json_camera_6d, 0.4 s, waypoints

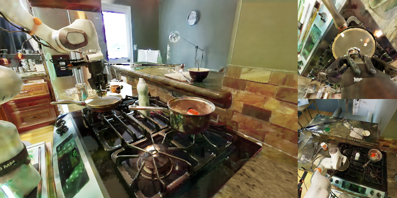R -247 -33 772, 15 93 33, 25 -36 90, 43. Camera 378, -1 -93 -36
{"arm": {"position": [-0.247, -0.033, 0.772], "rotation": [-0.956, 0.054, 0.288, 0.251, -0.357, 0.900], "gripper": 0.043}}

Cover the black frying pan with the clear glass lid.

{"arm": {"position": [-0.249, -0.032, 0.778], "rotation": [-0.955, 0.041, 0.293, 0.259, -0.362, 0.895], "gripper": 0.004}}
